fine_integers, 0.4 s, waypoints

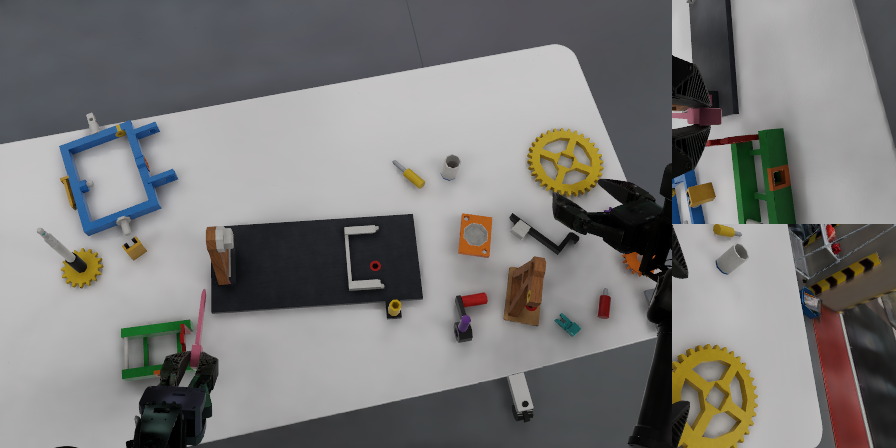R 546 -487 77, 80 32 -51, 19 -94 -28, 96. L 373 141 89, 67 -14 -73, 23 97 3, 14. Camera 149 -28 1099, 36 -7 -93, -18 -98 0
54584,-48706,7690,-24641,-557,-13199,9560,37309,14110,8907,2871,23690,-758,1397

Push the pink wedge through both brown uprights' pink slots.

54584,-48706,7690,-24641,-557,-13199,9560,36918,10814,3665,1422,23537,-500,0
